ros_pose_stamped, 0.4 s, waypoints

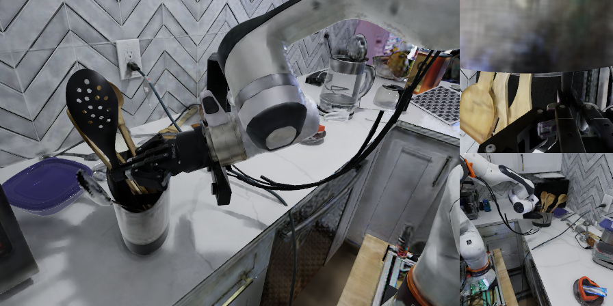R 530 293 184, 67 68 -31, -73 67 -11, 9. Camera 152 508 483, 48 -70 -53, -80 -60 6
pose: {position: {x: 0.5302, y: 0.2927, z: 0.1843}, orientation: {x: -0.355, y: 0.728, z: 0.194, w: 0.554}}
gripper: {position: 0.0088}

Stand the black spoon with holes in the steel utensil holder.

pose: {position: {x: 0.5276, y: 0.2920, z: 0.1861}, orientation: {x: -0.356, y: 0.727, z: 0.194, w: 0.555}}
gripper: {position: 0.0000}
